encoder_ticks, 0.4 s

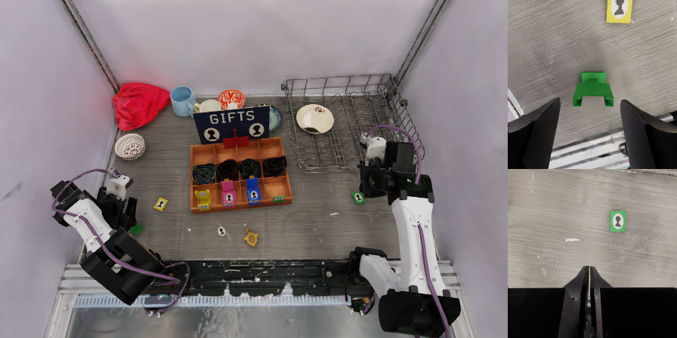R joints -9 54 56 -59 -10 -15, 214 -313 194, 56 9 -82, 18 -98 1, 0. L joints 49 65 43 -56 28 68, 165 418 101, 47 -17 -86, -35 -94 -1, 62. Camera -167 -5 978, 50 1 -87, -1 -100 -2
1951,2661,2690,1374,1939,1876,0,2601,2790,2541,1406,2369,2821,62

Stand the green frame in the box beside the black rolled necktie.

1951,2661,2690,1374,1939,1876,0,2592,2803,2493,1465,2358,2811,62
